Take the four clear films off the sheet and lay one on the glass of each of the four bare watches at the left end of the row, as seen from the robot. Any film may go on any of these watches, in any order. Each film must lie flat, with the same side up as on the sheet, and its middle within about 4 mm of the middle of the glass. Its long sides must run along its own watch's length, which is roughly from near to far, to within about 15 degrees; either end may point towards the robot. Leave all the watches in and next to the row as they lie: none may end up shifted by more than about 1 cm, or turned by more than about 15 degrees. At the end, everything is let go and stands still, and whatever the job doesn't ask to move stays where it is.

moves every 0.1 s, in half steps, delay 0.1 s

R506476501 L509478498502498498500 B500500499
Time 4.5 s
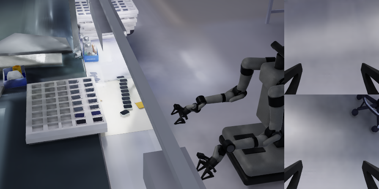C532 R553881779424565502481475595089e671829791 L582884640431567473483521596089e695830672

R514454503496500497500 L518456493
R514440503496500497500 L518442489502496500500
R517444507497502495500 L525448484502494498500
R519448506495500495500 L526454491503496496500
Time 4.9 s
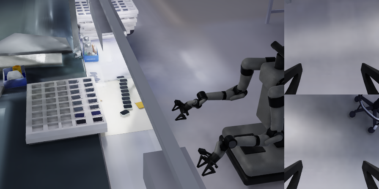C532 R555871780425566502481476595089e673829793 L584874640431568474482519596089e697830671

R520450504495500495500 L525450488503496496500
R520450504497500493500e506504501 L523448486502494498500e507506507
R518446499495500495500e502502498 L523446488502494498500e504506509
R516446501494500497500 L522452494505496497500
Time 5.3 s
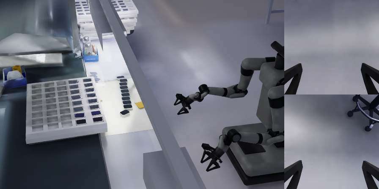C532 R559860782427568502481477596089e673829795 L589863638434570472479518596089e700830670

R516446499495500495500 L520448494504496499500
R516446499495500495500 L520446492504496499500
R514440501494498497500 L518444493504496499500
R512436500 L518446491504496499500
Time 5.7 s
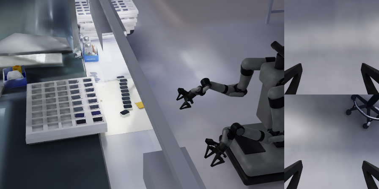C532 R562849783430571502482480596089e673828796 L594853637436572472476516596089e700830670

R514438503496500497500 L516440491
R515440499495500495500 L518440491504496501500
R513440496494498497500 L518442491504496499500
R511436498494498497500 L516440491504496499500
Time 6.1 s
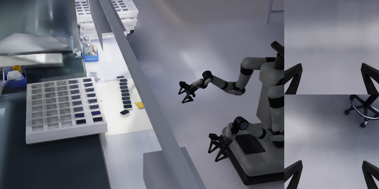C532 R565837784432573501482482597089e669825798 L598842636438573472474515595089e699829668

R514438501 L515440495504496501500
R513436509500500498500 L516440493504496501500
R513442509499500496500 L522440482500494498500
R515442509496498499500 L523440484501494496500
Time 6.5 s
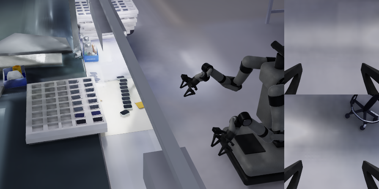C532 R568824783432573498480484597089e665819803 L602831636438574474472511595089e697825664

R511456504499502494500 L514456490
R513458498497500495500 L516456493503496496500
R511466494497502493500 L511468496
R515460499499502494500 L514456490
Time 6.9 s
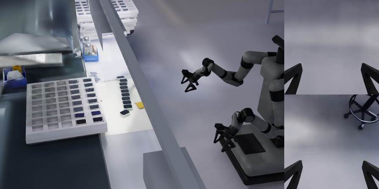C532 R570816785433574498481485597089e667809805 L605822634440575473470511595089e699815663

R516444503496498497500 L520446494503496496500
R514458501497500493500 L514458490e511446508
R514452503499504494500 L511454494502496498500
R516444501496498497500 L519446497504496499500
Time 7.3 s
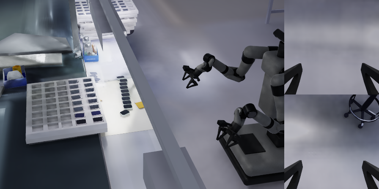C532 R571809786435576497481487597089e669801805 L607816633442576472469511594089e701807664

R513458498497502493500 L513458496
R512450502499504494500 L514454492502496498500
R516444501496498497500 L520448494503496496500
R515460497497502493500 L513458494
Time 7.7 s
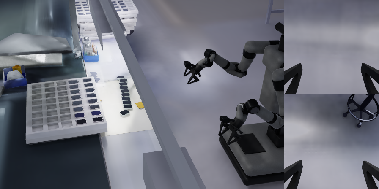C532 R573802787436577497480488597089e671792805 L610808632443577473467509594089e704798665

R512452502498500498500 L513454494504496501500
R513466496499502494500 L513470498
R515456495497500493500 L514456492502496498500
R514444501494498497500 L520444494503496496500e501446516
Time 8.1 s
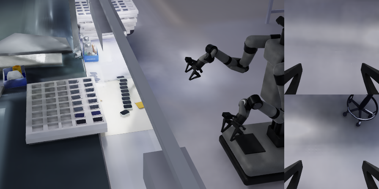C532 R575794787437578497481488597089e673783805 L612801632444578472465508593089e706789666

R513458498497500495500 L513456494e504448519
R514452503499502494500 L511452494502496500500
R516446501496498497500 L519448497504496499500
R513456498497502495500 L511458496
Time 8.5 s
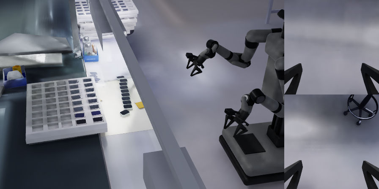C532 R577787788439579496481490598089e674773806 L615794630446579472464508593089e707780668

R512452500499502494500 L513454494504496501500
R516446499496498497500 L521448496504496499500
R515458499497500493500 L513458494
R514452503499502494500 L511454498504498499500
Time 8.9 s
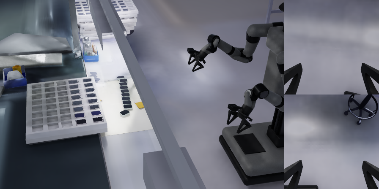C532 R579778788440580495481492598089e676764806 L618786629447580472462507592089e709771669

R516442503496498499500 L519446497505496497500
R514458501499502494500 L513456494
R513454498499502494500 L511454496504498501500
R515444497496498497500 L519446497504498499500
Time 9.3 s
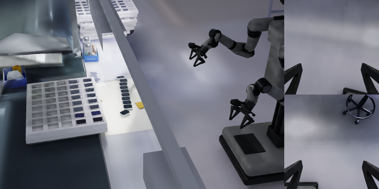C532 R581770789441581495481492598089e678755807 L620778629448581472460506592089e711761670

R515458499497502493500 L513458494e510444514
R514452501499504494500 L513456496504496501500
R516442501496498497500 L520448500506496499500
R515458499497502493500 L513456496
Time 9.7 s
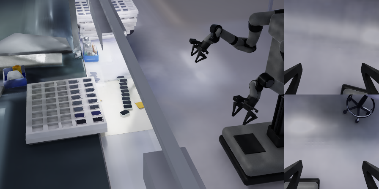C532 R584763790443582494481494598089e680745807 L624771628449582473459504591089e713752672

R512452502499502494500 L511452496502496498500
R516444501496498497500 L519448497505496497500
R515456497497502493500 L513458496
R514452501499502494500 L513456494
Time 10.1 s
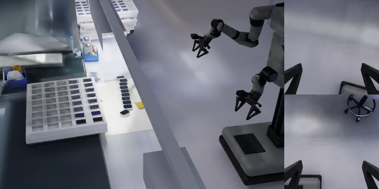C532 R586754791444583494481495598089e682735807 L626763627451583473457504590089e714742673

R516444499496498497500 L519446497504496499500
R515458499497502493500 L515458495
R514452503499502494500 L513454494
R516444501496498497500 L519446497504498499500
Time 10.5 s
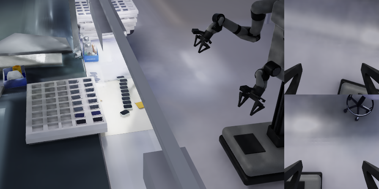C532 R588746791446584493482496598089e683726808 L629755626451583473455503589089e716733674

R513458498497502495500 L515460497
R513452498499502494500 L513454494502496498500
R517442495497500493500 L519446497505496497500
R520436502494498497500 L522434494504496499500
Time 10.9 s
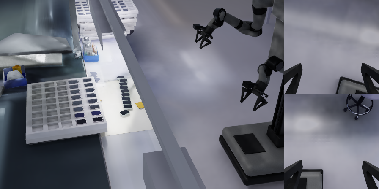C532 R590738792448585493482497598089e685716808 L632748626453584474454502589089e718723675

R514452503499502494500 L513456496
R507476497501502494500 L504480503
R505490495 L504494503
R505496497 L502496500e495496503
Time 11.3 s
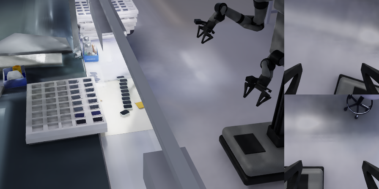C532 R591731792449586493482498598089e686708808 L634741626453585475453500588089e719715676

R505500497 Le493504503
R505502497
R505502497
hold
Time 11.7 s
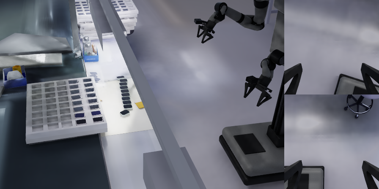C532 R592731792449586492482498598089e686707808 L634741625454585474453501588089e719714676

hold
hold
hold
hold
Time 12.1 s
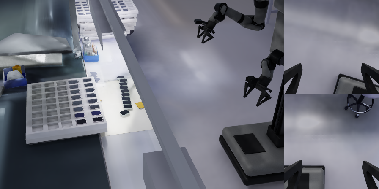C532 R592731792449586492482498598089e686707808 L634741625453585475453500588089e719714676

hold
B505498498
B509496496
B514495495
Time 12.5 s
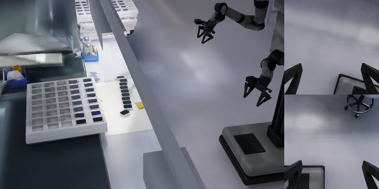C532 R592731792450586492482498598089e686707808 L633741625453585475453500588089e719714676

B517494494
B519494494
B519494494
B519493494
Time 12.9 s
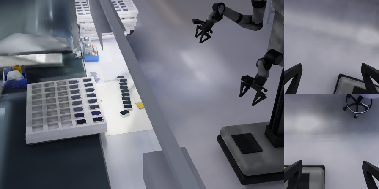C532 R588731794449586493484498599089e683707809 L628741627453585475454500589089e714714677

B519493494
B519493494
B519493494
B518494494
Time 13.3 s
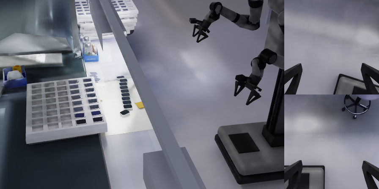C532 R584731797449586494485498599089e679707810 L621741629453585476455500589089e708714678

B518494494
B518494494
B518493494
B519493494
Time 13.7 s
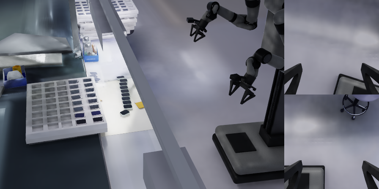C532 R580731799449586494486498599089e675707811 L615741631452585477456500590089e702714678

B519493494
B519493494
B519494494
B519494494
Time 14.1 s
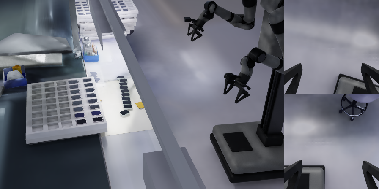C532 R575731801449586495487498599089e671707812 L608741633452585477457500590089e697714679

B519494494
B518493494
B518493494
B518493494
